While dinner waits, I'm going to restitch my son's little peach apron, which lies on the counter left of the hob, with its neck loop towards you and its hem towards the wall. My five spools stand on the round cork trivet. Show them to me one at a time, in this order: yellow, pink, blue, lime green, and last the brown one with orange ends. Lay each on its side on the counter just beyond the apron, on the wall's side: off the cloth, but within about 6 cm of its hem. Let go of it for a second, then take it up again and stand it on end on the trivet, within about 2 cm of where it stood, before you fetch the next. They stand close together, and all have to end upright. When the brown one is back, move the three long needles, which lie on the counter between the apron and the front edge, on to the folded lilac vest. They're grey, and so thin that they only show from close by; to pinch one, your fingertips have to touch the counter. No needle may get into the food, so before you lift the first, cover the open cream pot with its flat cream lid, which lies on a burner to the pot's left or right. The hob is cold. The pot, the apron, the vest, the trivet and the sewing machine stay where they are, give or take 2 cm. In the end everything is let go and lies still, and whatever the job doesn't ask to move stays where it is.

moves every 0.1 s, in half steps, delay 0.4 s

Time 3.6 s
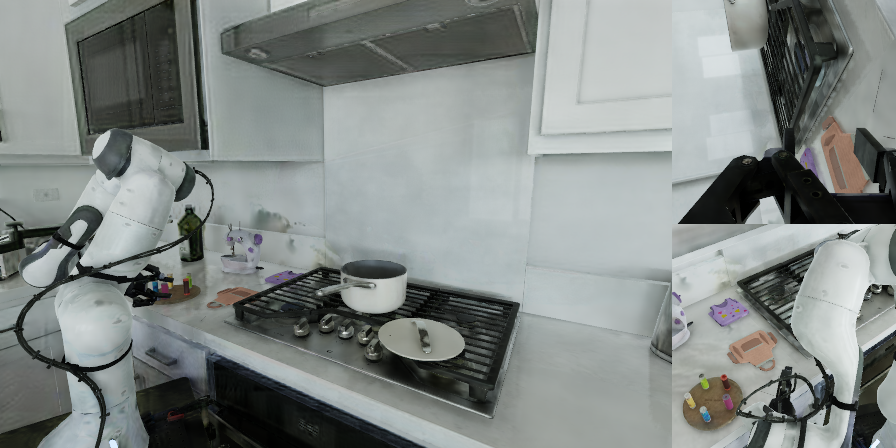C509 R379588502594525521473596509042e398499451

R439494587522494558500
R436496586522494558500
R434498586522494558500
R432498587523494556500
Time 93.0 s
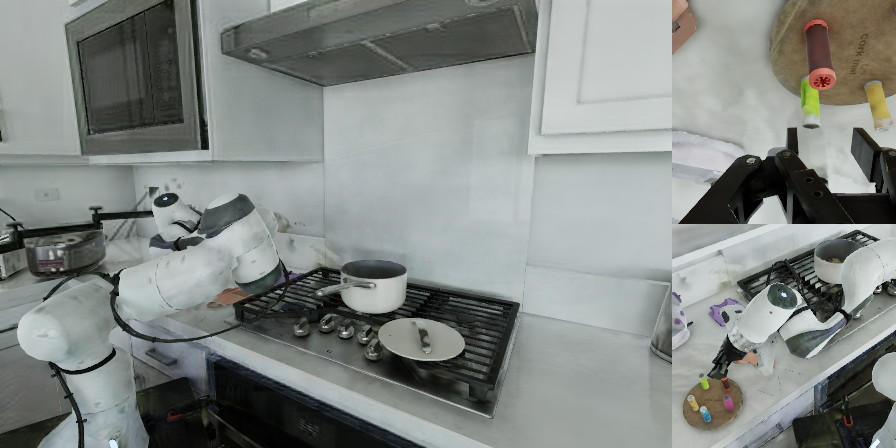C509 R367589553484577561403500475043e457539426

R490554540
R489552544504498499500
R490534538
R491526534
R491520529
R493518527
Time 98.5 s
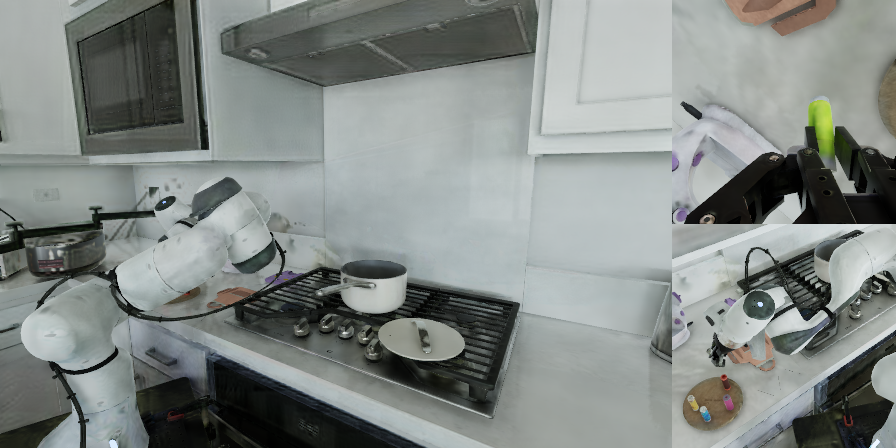C509 R387595565515577562417544466017e450529432

R584508512455494458490
R574506513447496465490
R566504513444496468490
R558504513442494470490
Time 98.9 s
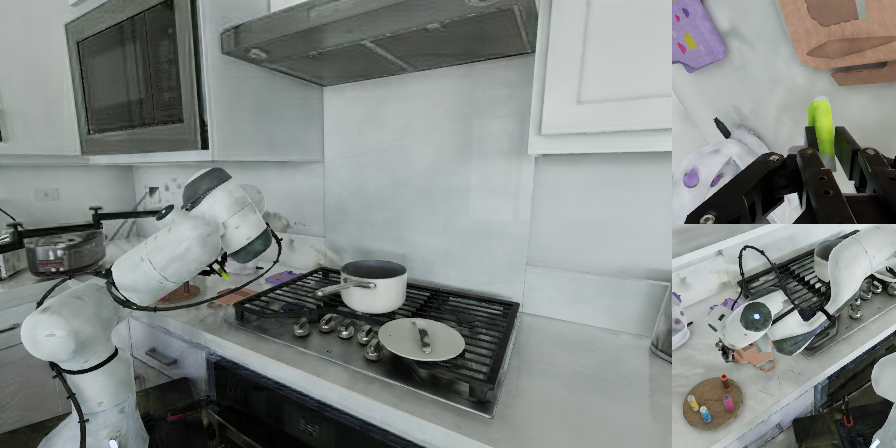C509 R400599565531575558432560459017e447524433

R555504510443494472490
R552504507441494473490
R549502503441494473490
R544502502439494473490
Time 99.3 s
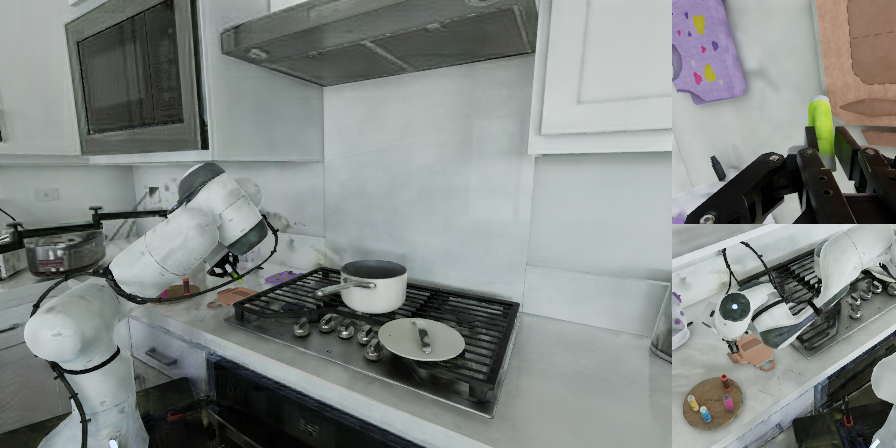C509 R411603566541582539441557442017e443521439

R540500502439494475490
R535498501437494476490
R531496498438494478490
R526496497440496479490
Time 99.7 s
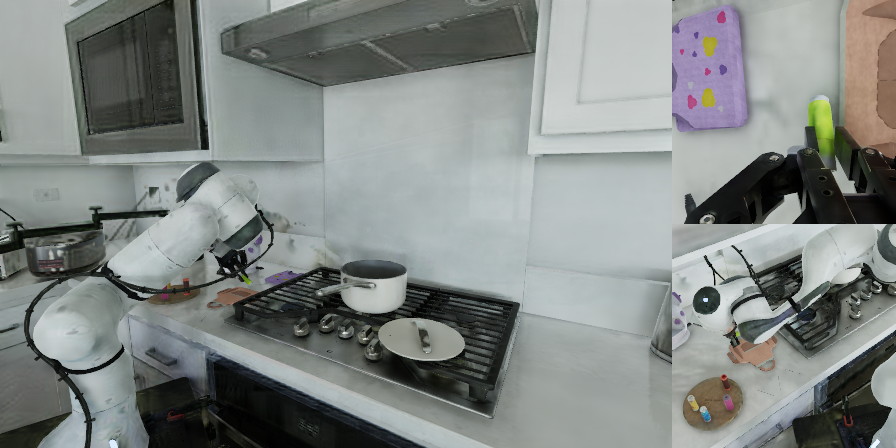C509 R419606567550584519450546427017e437521450

R522500496441496481490
R517504493444498484490
R512512492447498489490
R508518492450498493490
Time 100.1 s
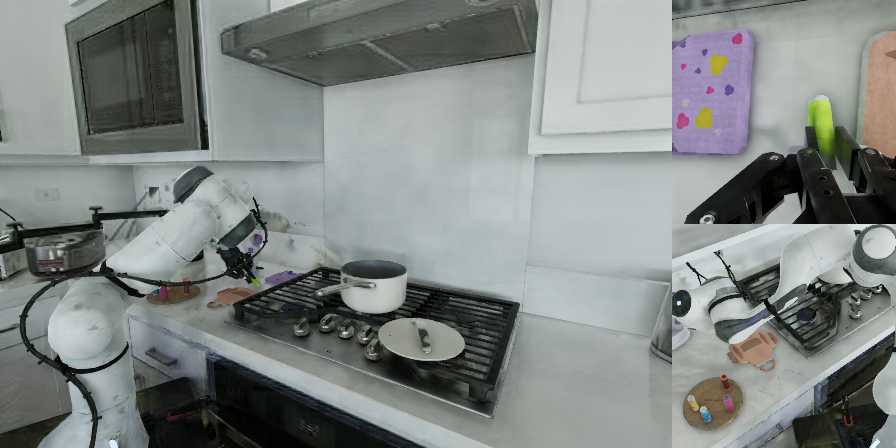C509 R425607568561579499457532416017e429523461

R504522493453500496490
R500520492462500498490
R496520493468500498490
R496518493471500500490
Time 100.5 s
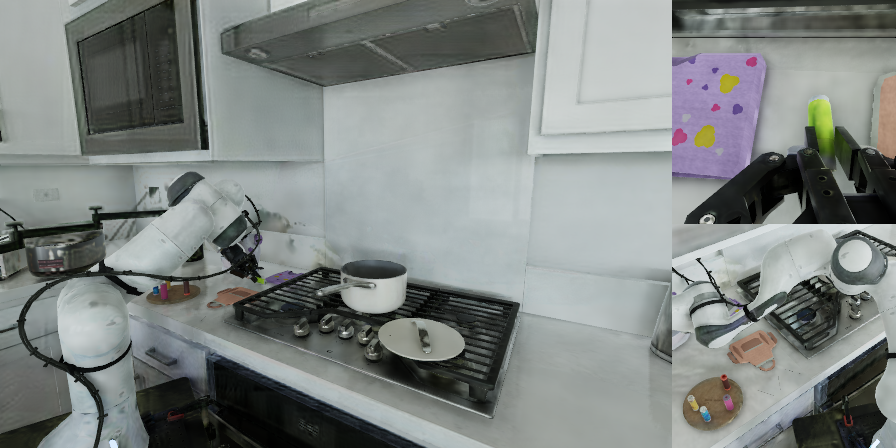C509 R430607568569571484461518410017e422527470

R496514493475500499490
R494516493479500499490
R494520493484500500490
R492516492486500502490
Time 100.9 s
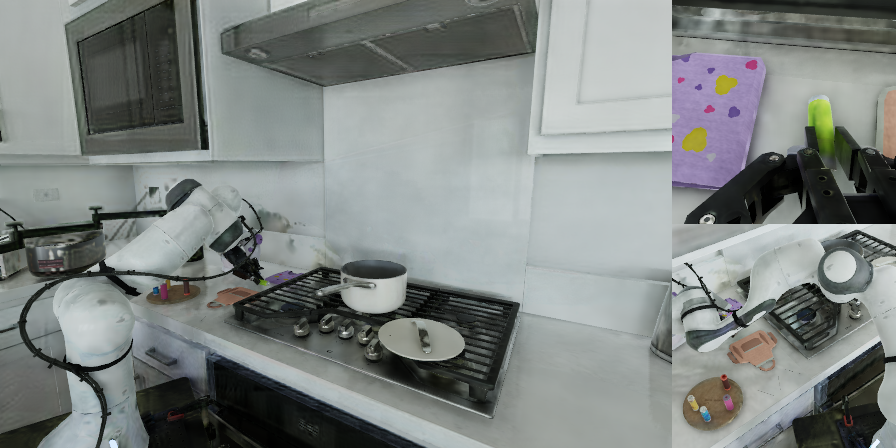C509 R432609568571566476462508408017e418531475

R492512492486500502490
R490508492486500502490
R488506493488498501490
R487506491488498501490
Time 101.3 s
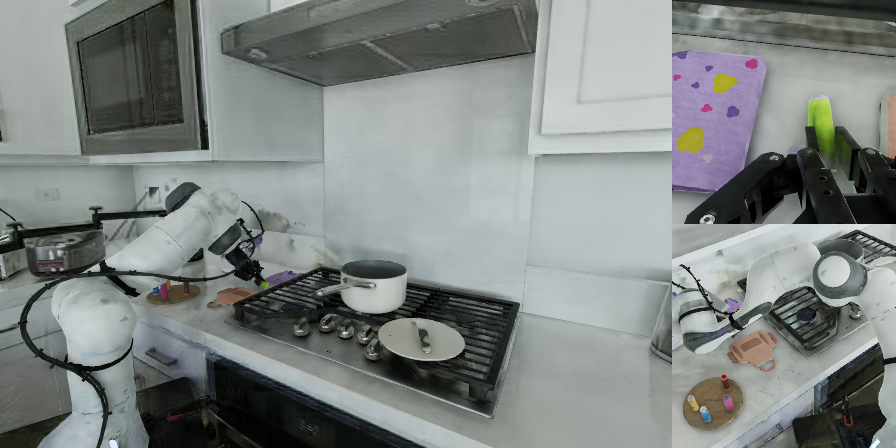C509 R433611568571565474461505408017e417533477

R485506492487498499490
R488506493490500501490
R491506496492500500490
R496504499
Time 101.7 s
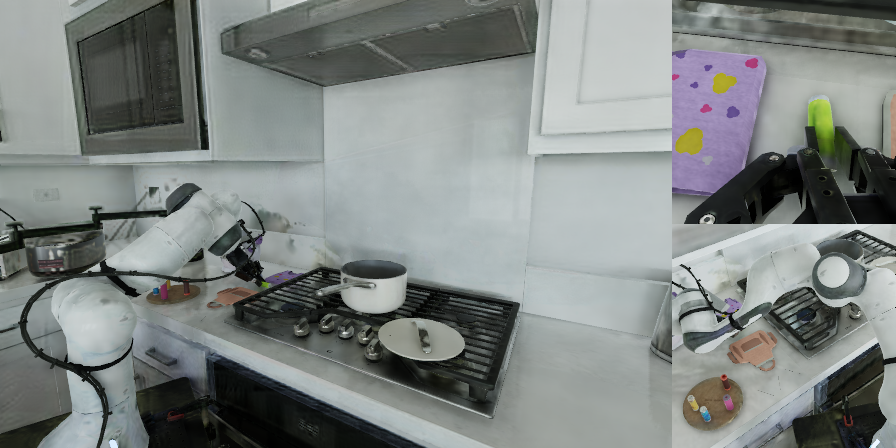C509 R433611568571565473461504408017e416533478

hold
hold
hold
hold
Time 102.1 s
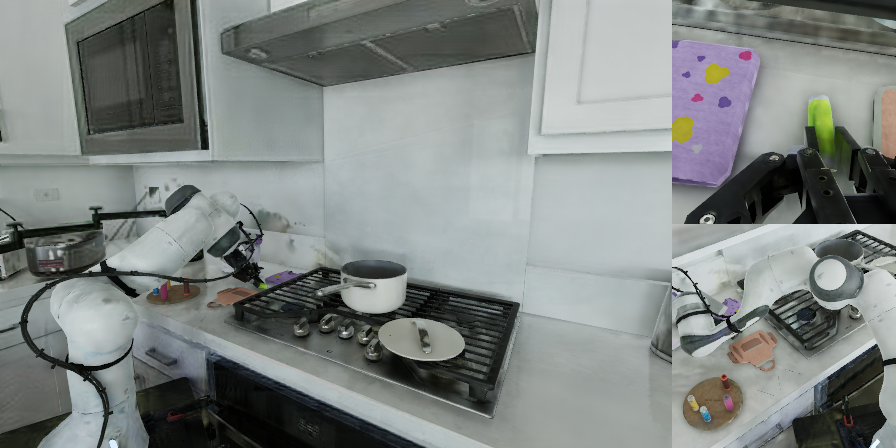C509 R431612567571563470462500408017e415535479

hold
hold
R499500498502500499522
R499500498502500499522
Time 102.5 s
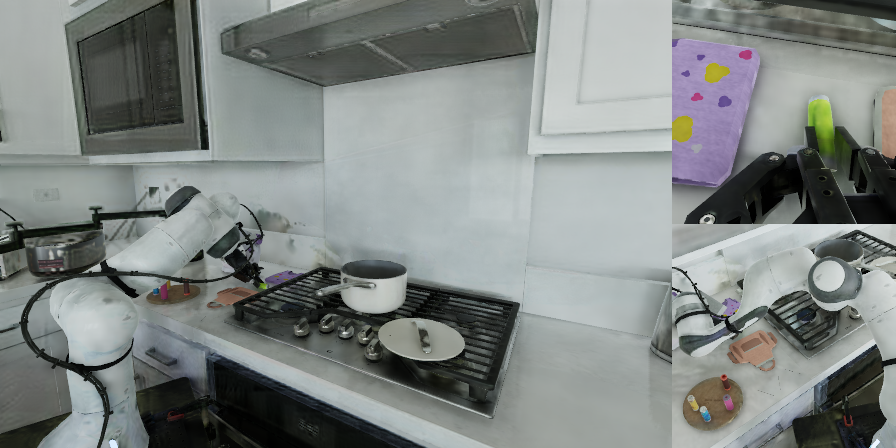C509 R432612567571563470461499408017e415535480

R499500498502500499521
R499500498502500499513
hold
hold
hold
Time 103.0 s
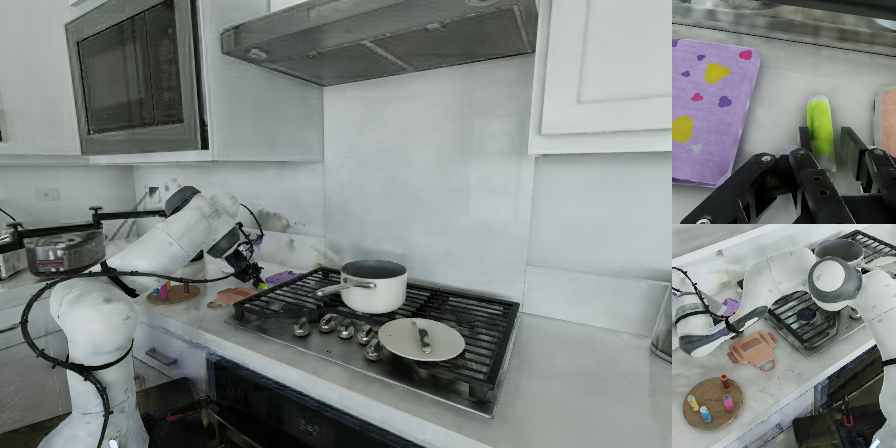C509 R432612567571563470461499408035e415535480

hold
hold
hold
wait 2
R501498502
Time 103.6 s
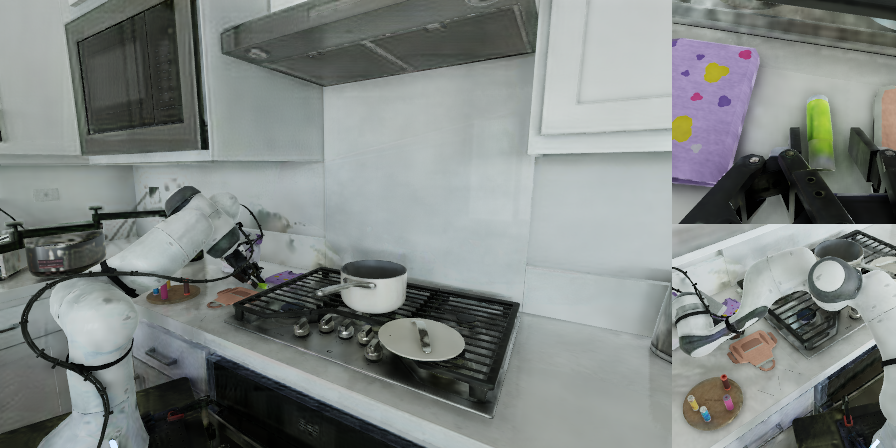C509 R432612567571563470461499408039e415535479

R501500502
hold
hold
hold
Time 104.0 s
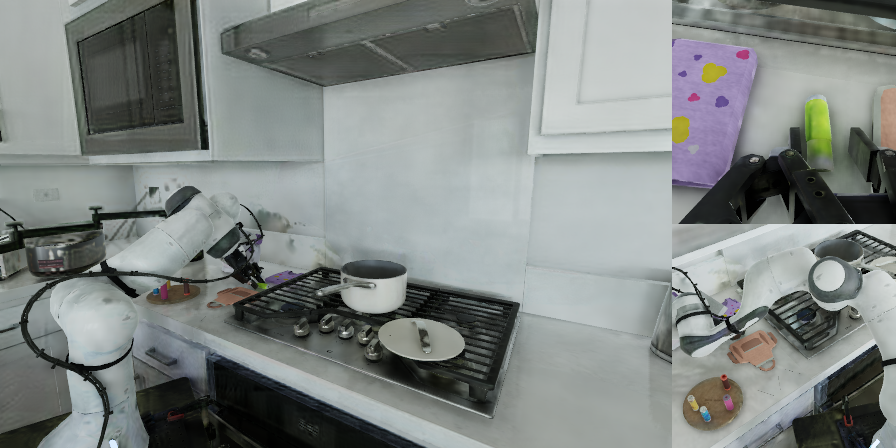C509 R432612567571563470461500408039e415535479

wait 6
R500500500500500500461
R500500500500500500461
R500500500500500500465
R500500500500500500474
R500500500500500500483
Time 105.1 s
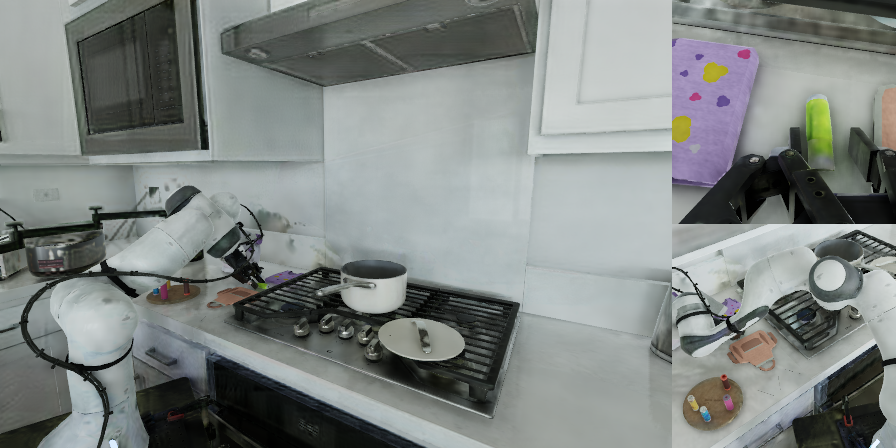C509 R432612567571564470461500408036e415535479

R500500500500500500483
R500500500500500500483
hold
hold
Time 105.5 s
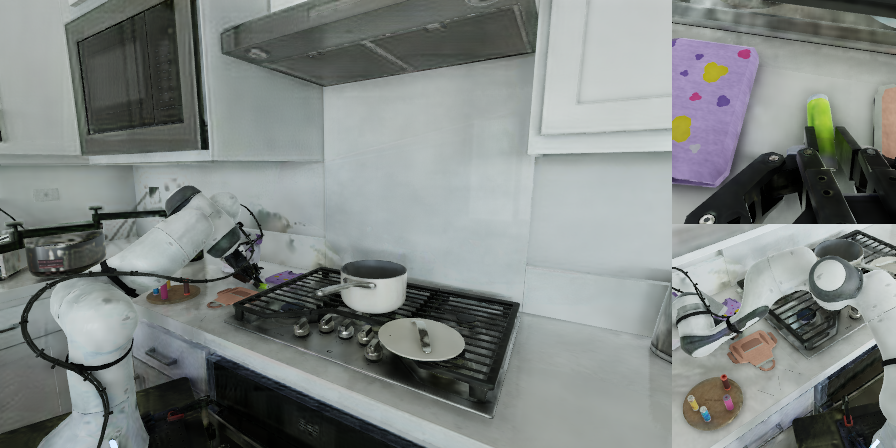C509 R432612567571564470461500408017e415535479

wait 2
R498494501
R496488499
R491484498505500503490
R487482497510500506490
R481482497519502509490
R478482494524504512490
R475484490529504515490
R474484488533506516490
R472484487538506517490
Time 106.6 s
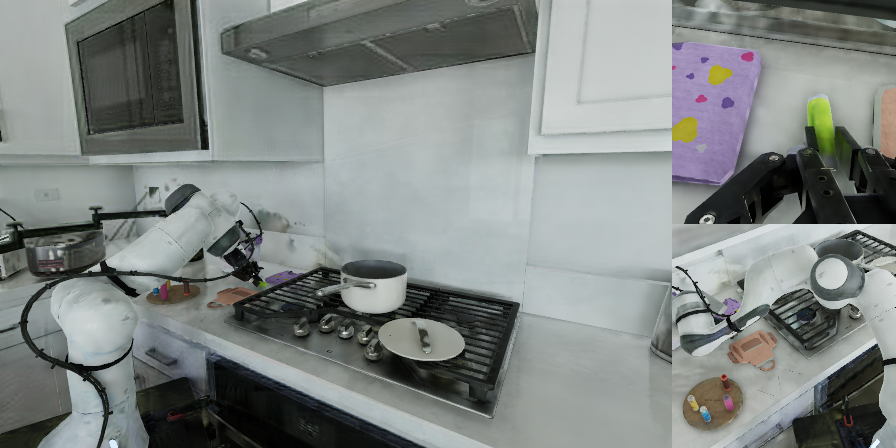C509 R431610568571566474462504408017e417533477

R469484486540506518490
R465482487545506519490
R463482485549506520490
R461478486551506521490
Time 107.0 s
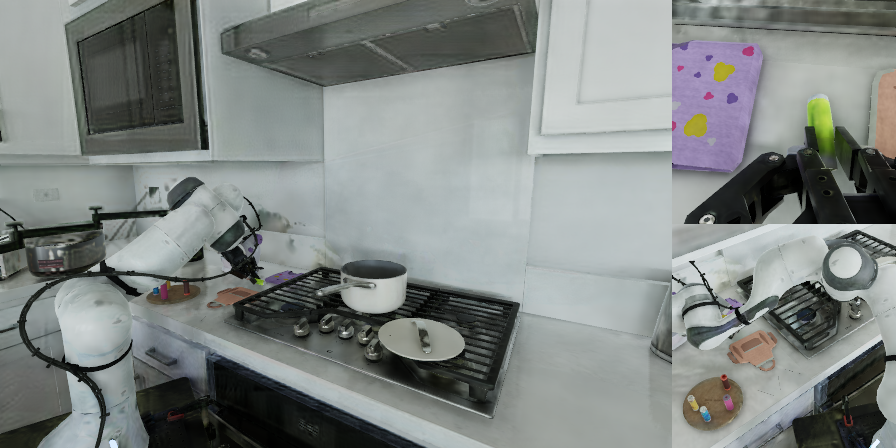C509 R427608569565574484460516410017e422528471

R463476485551506519490
R462474490553506519490
R463470493554508516490
R460468498556508516490
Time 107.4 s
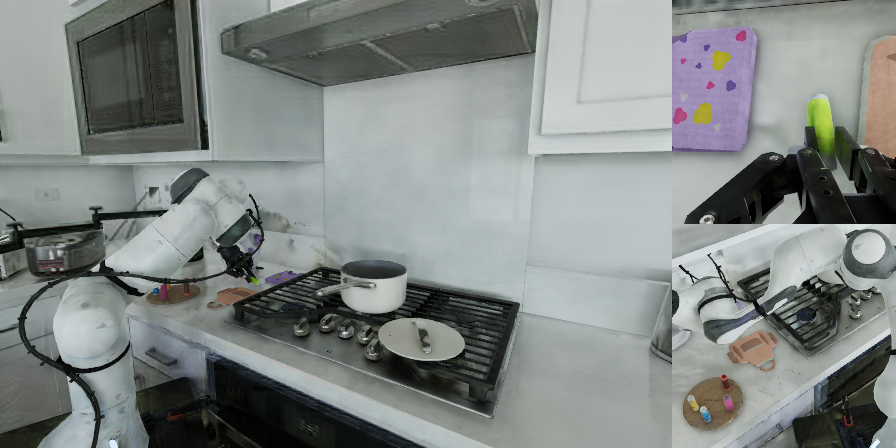C509 R422607568557582502455533417017e429522460

R459464501556508516490
R455460504559506517490
R454456504559508517490
R450452505559508517490
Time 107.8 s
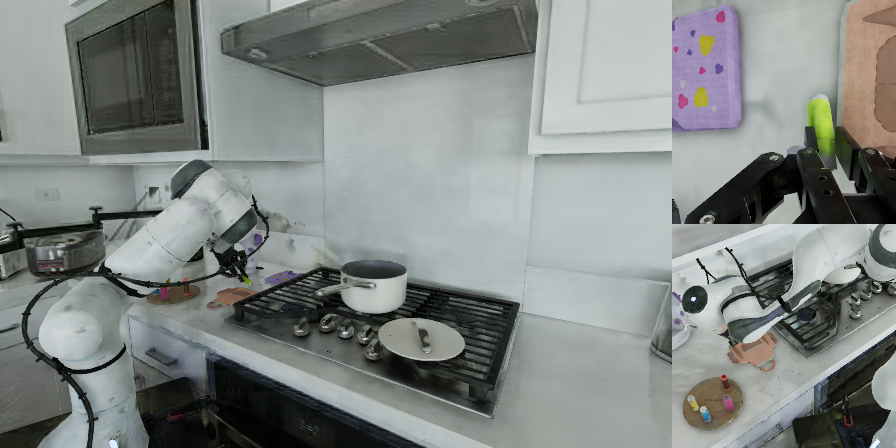C509 R415605567547585521448547429017e435518448

R448450506559508519490
R442446509552510523490
R439444511545510529490
R433440514533512539490
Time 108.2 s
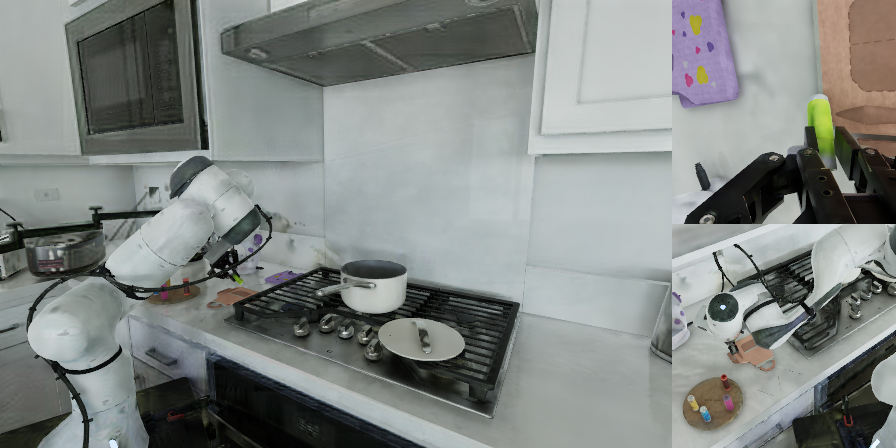C509 R407603565540581542441558444017e439517439

R428436518523514548490
R424434519515514556490
R418434518510514559490
R415438517508512560490
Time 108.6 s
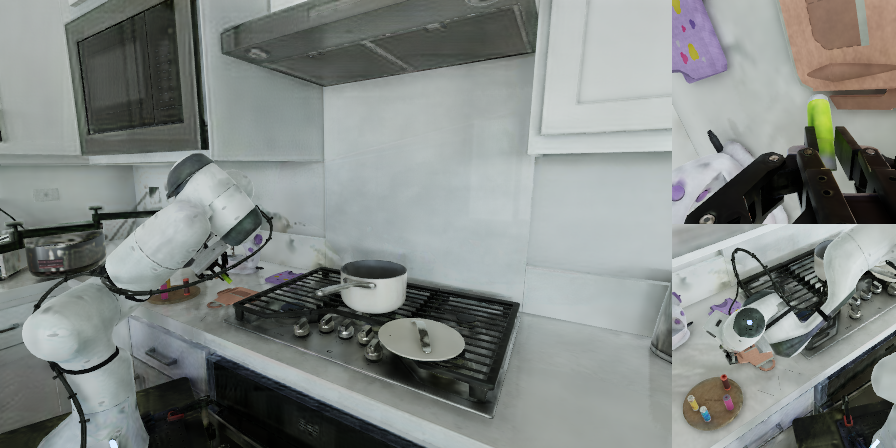C509 R396601563532576557432560458017e442517433

R415440517506512561490
R432448516505510548490
R441466518505510542490
R448478521504510538490
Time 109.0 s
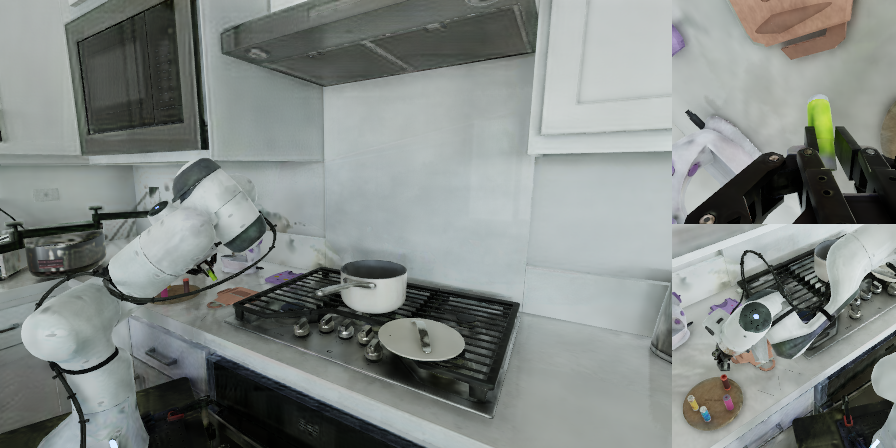C509 R383597562515579559417543465017e445521432

R452486521503508534490
R461490523504508530490
R472488526505506526490
R483488529506506523490
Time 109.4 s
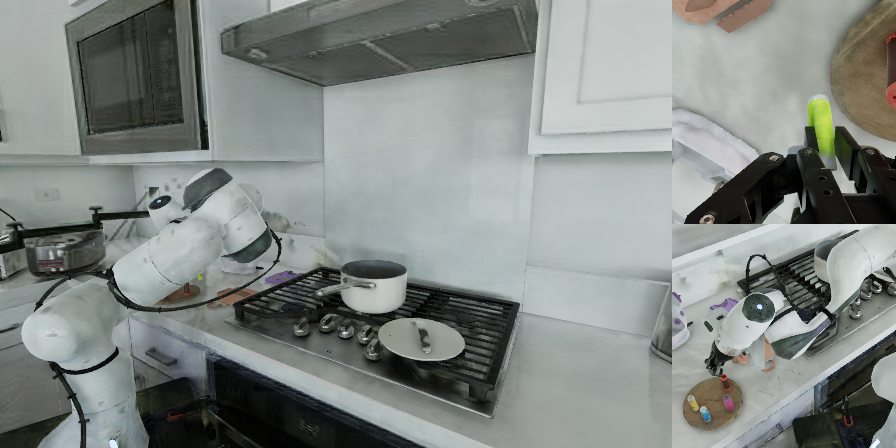C509 R372595561501580559409525468017e448526433

R494488533508506521490
R501490533508508521490
R503492532508508521490
R503490532508506521490
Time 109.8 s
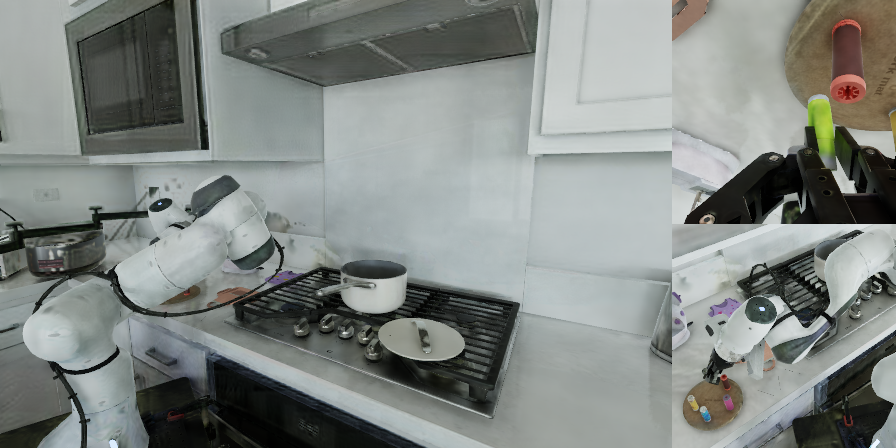C509 R365598560492581558406513469017e450530435

R503490532507506519490
R507484533508506514490
R509480533507506511490
R511476532508504506490
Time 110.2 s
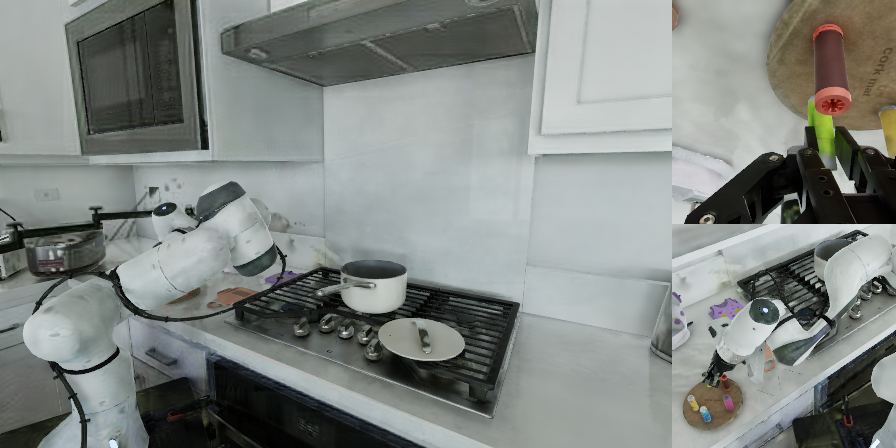C509 R364600559486580558404505471017e452533435

R513474534507504504490
R513472534507504502490
R515474533507504502490
R513474532507504502490
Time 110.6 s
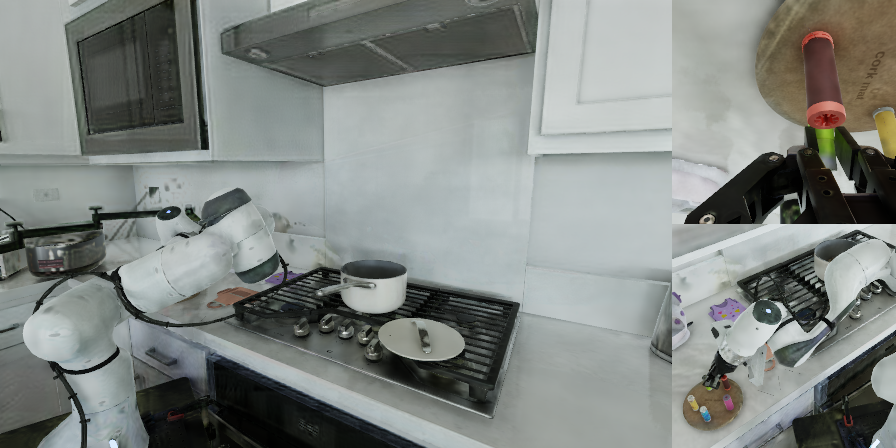C509 R363602559483579558404500471017e453536436

R509478525504504501490
R502486516
R498494509
hold
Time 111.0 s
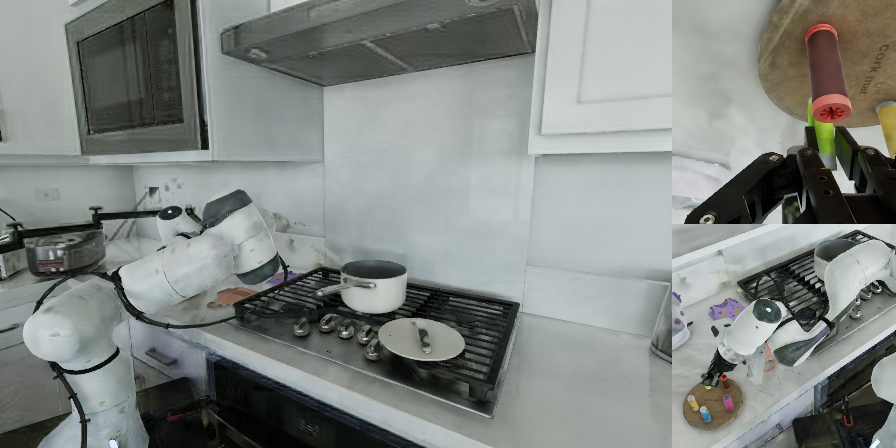C509 R364600562483578560404500472017e454537436

hold
R503504497
R505504496
R505504496
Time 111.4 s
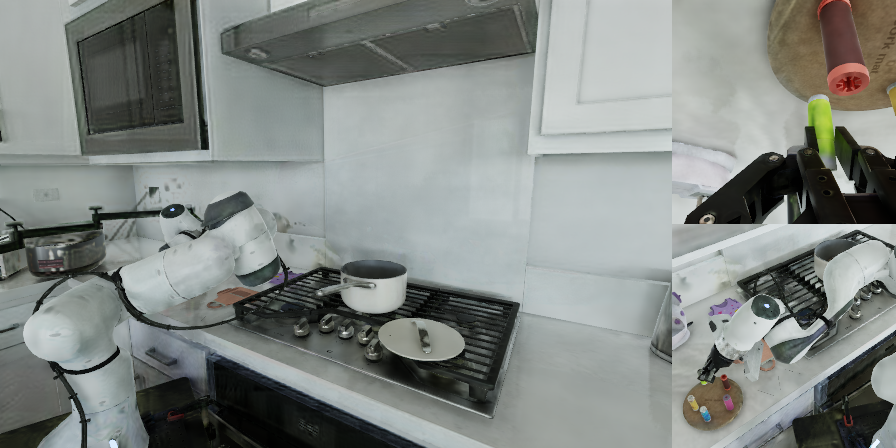C509 R364598564482577561404499473017e454538436

R503502497
hold
hold
hold
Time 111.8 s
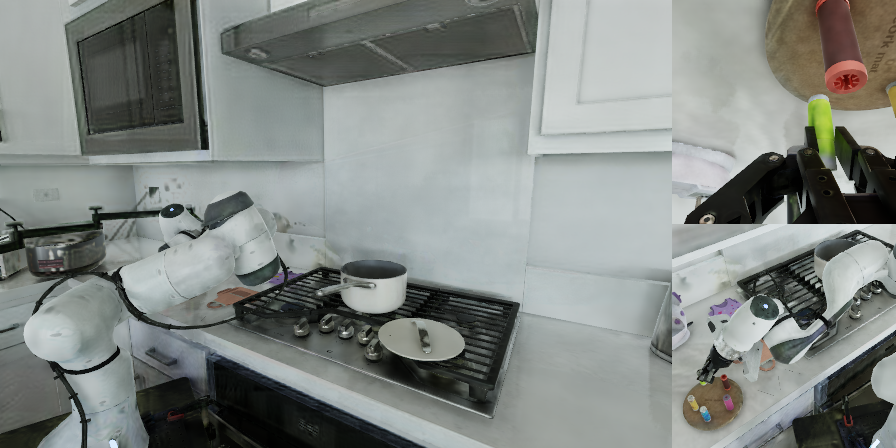C509 R364598564483577561404500473017e454538437

hold
R500508500
R500514500
R501518502
R500524500
R498528501
R496526499
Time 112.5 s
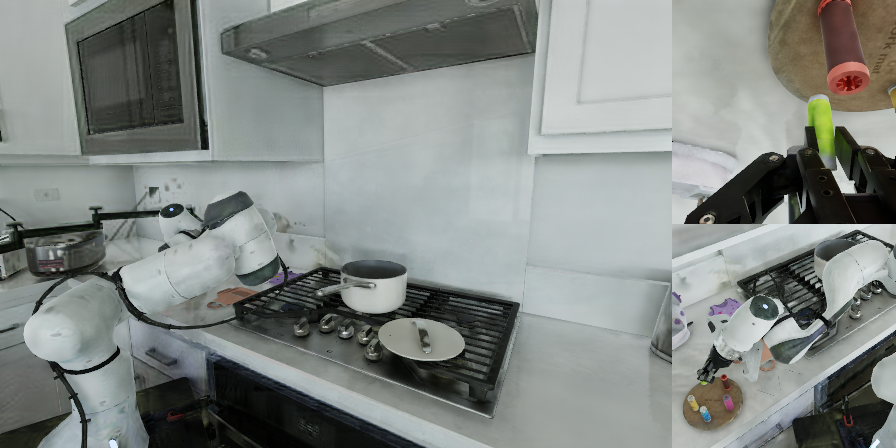C509 R364598564484577561404500474017e454538437

R494522500
R494518500
R494516500
R494514500
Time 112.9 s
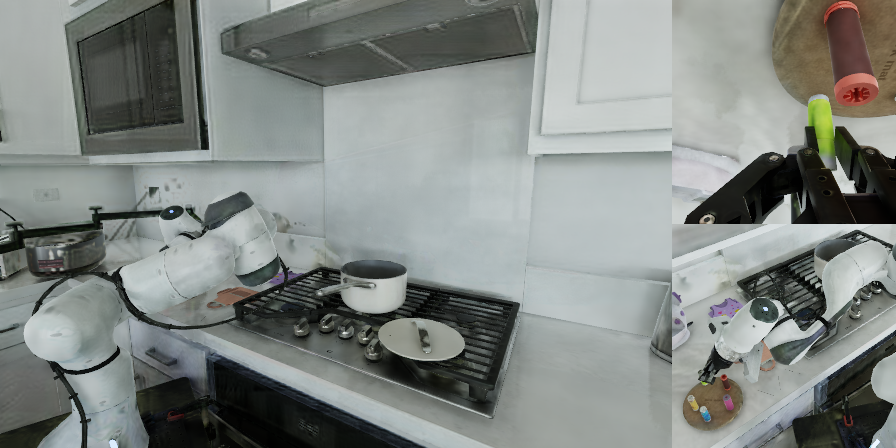C509 R365601564485578561403501474017e454538437

R492510500
R492508500
R492508500
R492506500
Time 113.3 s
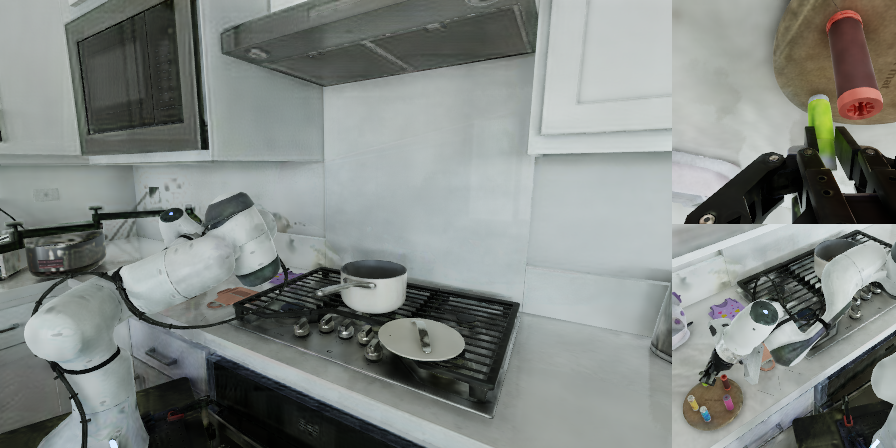C509 R365602564485578561403502474017e454539438

R494504500
R496500501
hold
hold
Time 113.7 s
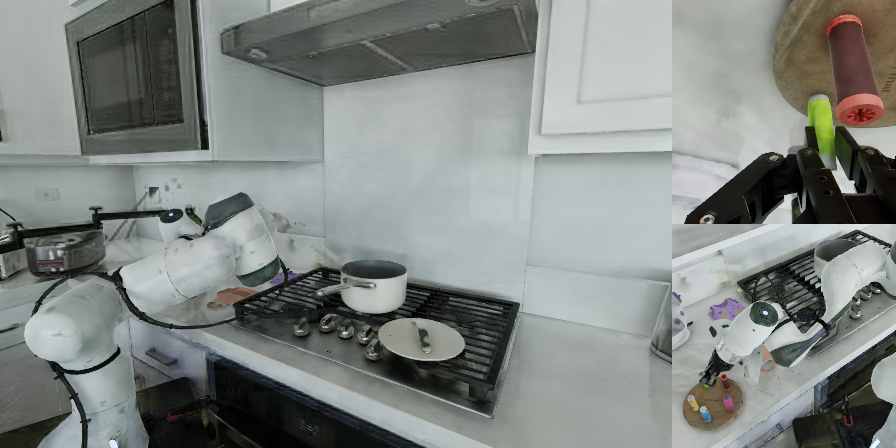C509 R365603564485578561403501474017e454539438

hold
hold
hold
R502500501502500499525
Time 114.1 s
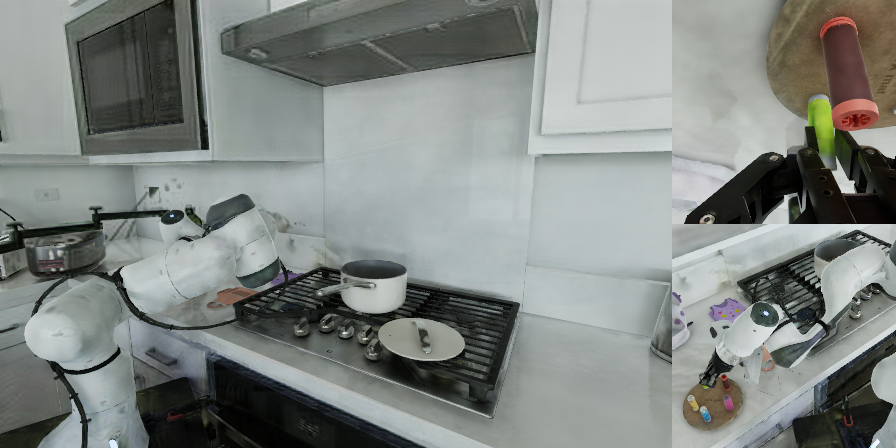C509 R364603564483578561404500473017e454540438

R502500501502500499525
R502500501500500500524
R502500499500500500516
R502500499500500500507
hold
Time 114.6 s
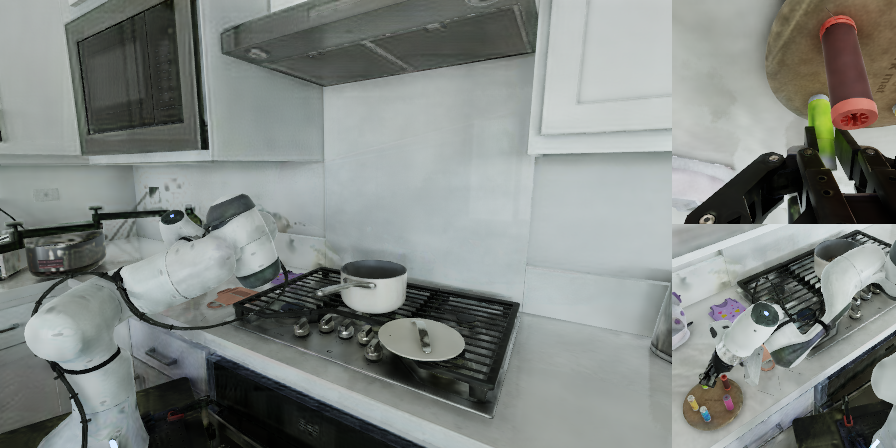C509 R364603564483577561404500473026e454540438

hold
hold
hold
hold
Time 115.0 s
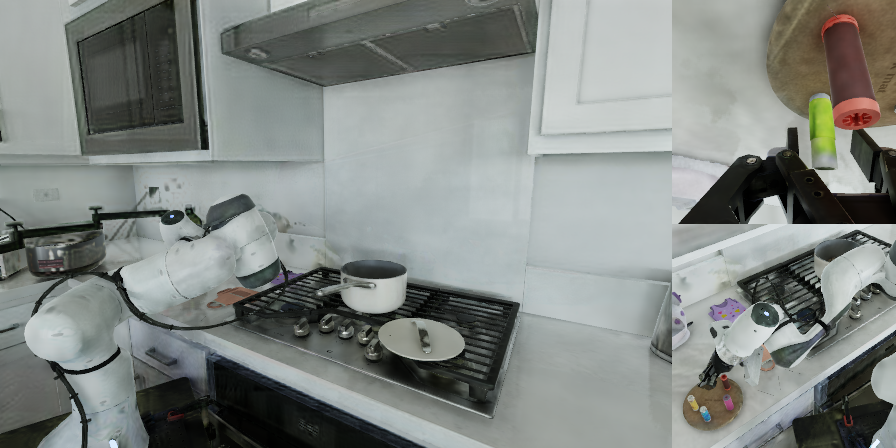C509 R364603564483577561404500473042e454540437

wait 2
R504480484501498502500
R508462469502496501500
R519438439507488502500
R526422412509482504500
R531432394511478503500
R535450391509478504500
R528470397509480504500
R512480424505484503500
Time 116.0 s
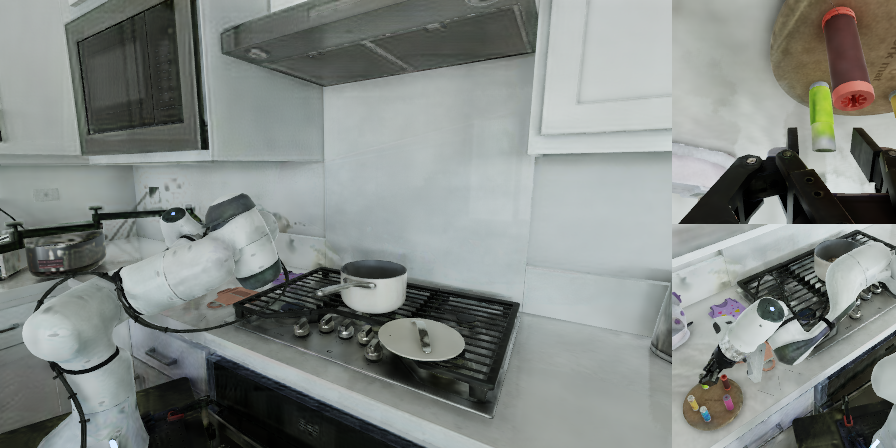C509 R366596560480574564405500470042e456539430

R504492439505486503500
R499498451503486503500
R500502454503486503500
R504504460503488503500
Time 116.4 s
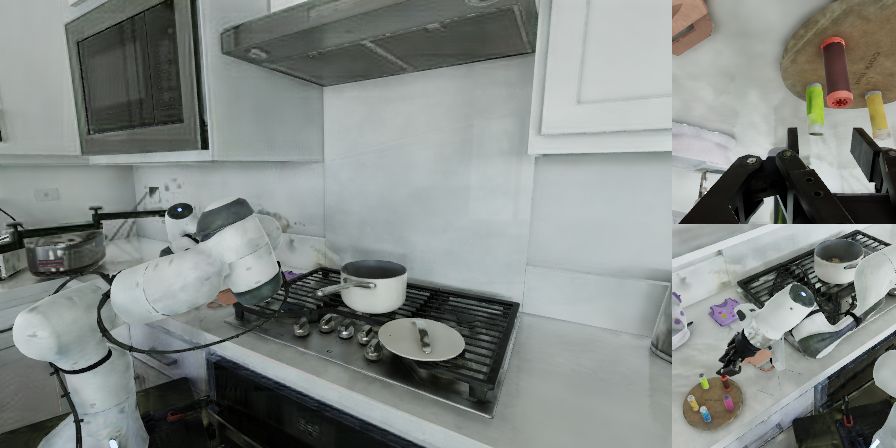C509 R373591547474570566407500463042e458541412

R505504464503490503500
R504504468502490501500
R500504471502490501500
R498502471502492501500
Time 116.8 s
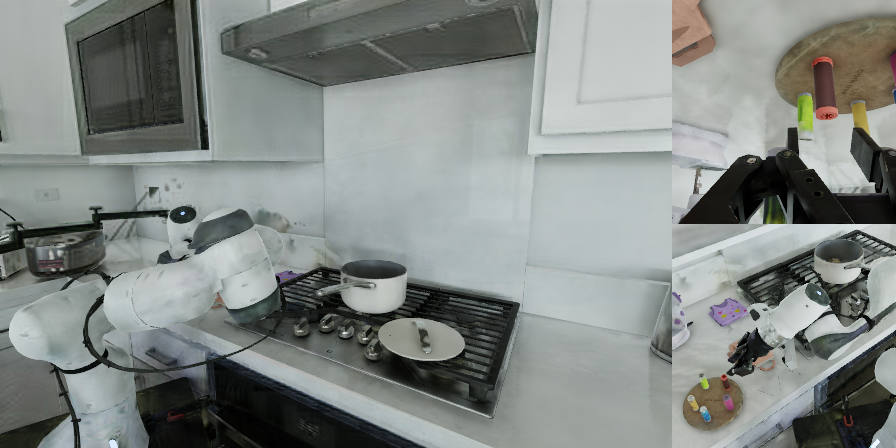C509 R374591542471569566409500459042e459545404

R499502473502492501500
R499502475502492501500
R499500482501494502500
R498498486501494502500
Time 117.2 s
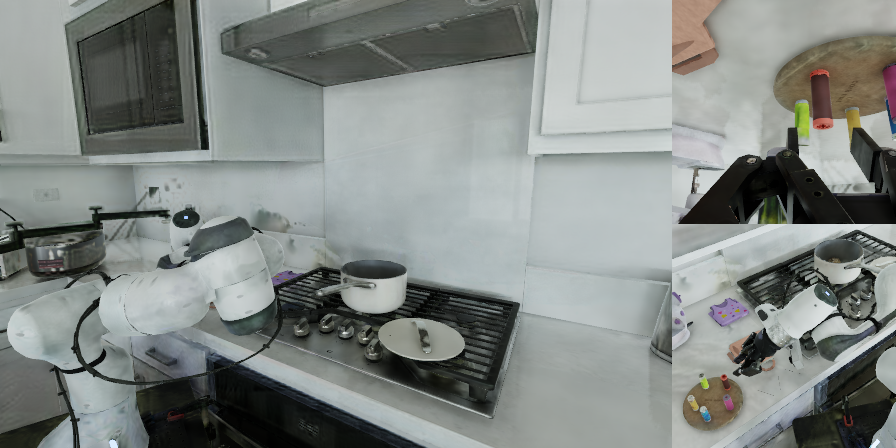C509 R375592538469568567410500457042e459548399

R495498489
R494498491
R494498491
R494498491
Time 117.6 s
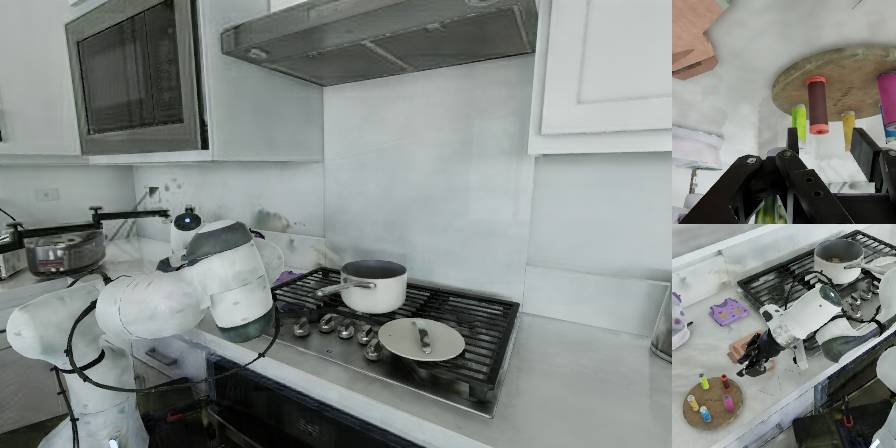C509 R376593536468567567410500456042e459549396

R496498493
R498498494
hold
hold
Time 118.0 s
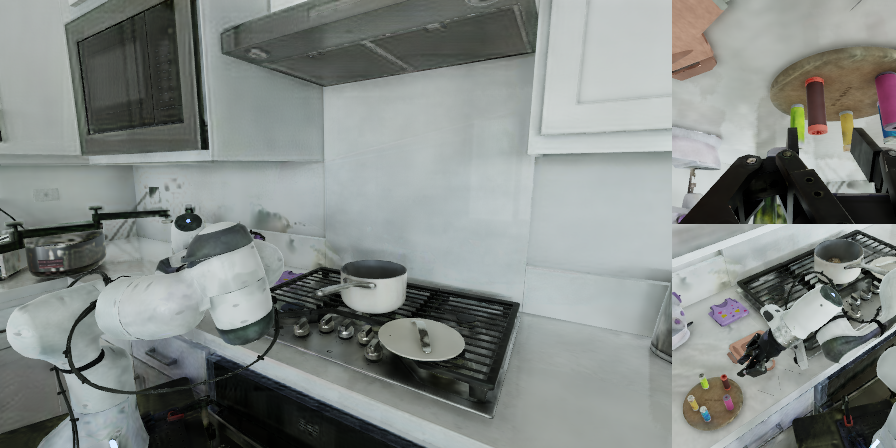C509 R375593536466567567411500455042e459550395

hold
hold
hold
R489518520499502498500
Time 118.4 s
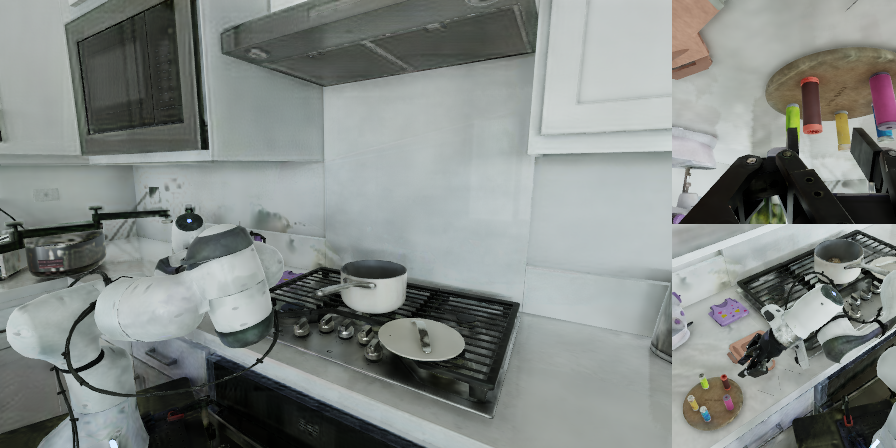C509 R375592535465566566411500454042e459550395

R482532534
R475544546499506498500
R475544554499506498500
R482530546500506500500
R489524544499508498500
R496520538501510498500
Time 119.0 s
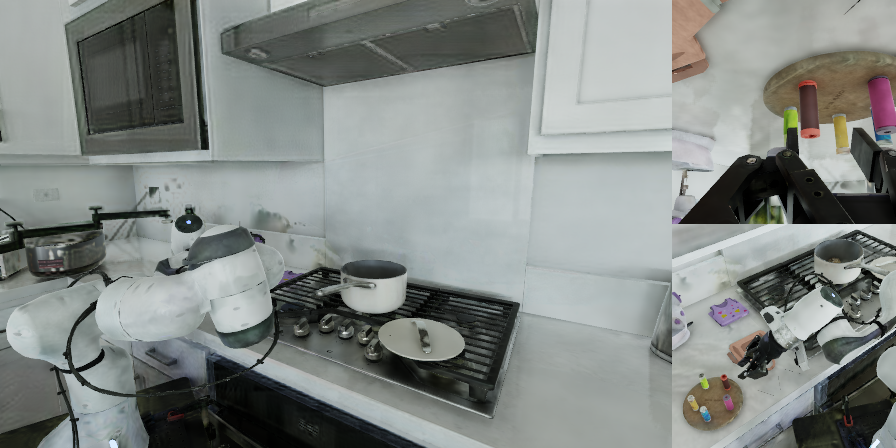C509 R374595536465567566411500454042e460551398

R499522535501510498500
R499524534501510498500
R498522532499508498500
R500516529499508498500
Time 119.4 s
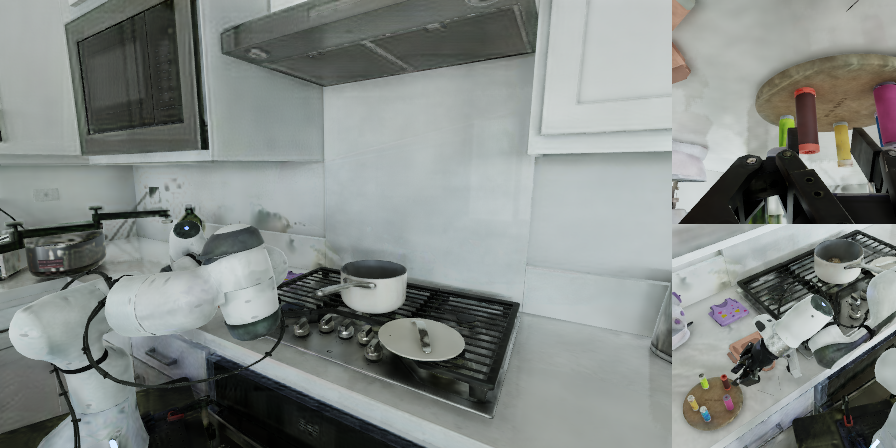C509 R370599541465567566411499454042e461552405

R499516527499508498500
R500516529501508498500
R497518528501508498500
R499514525499508498500
